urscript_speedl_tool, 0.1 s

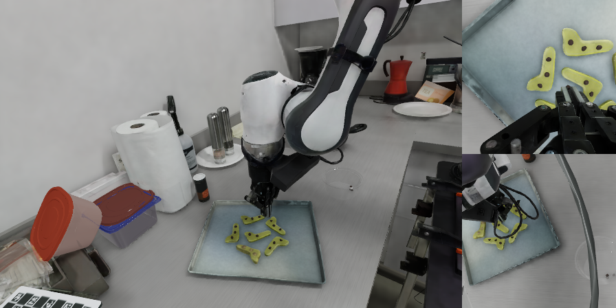R 36 418 472, -2 100 1, -72 -1 -69, 6. Camera 488, -6 45 89, 99 13 0

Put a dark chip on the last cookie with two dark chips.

speedl(in_tool([-0.001, -0.001, 0.058, 0.00, 0.01, -0.02]), a=5)
rq_move(255)
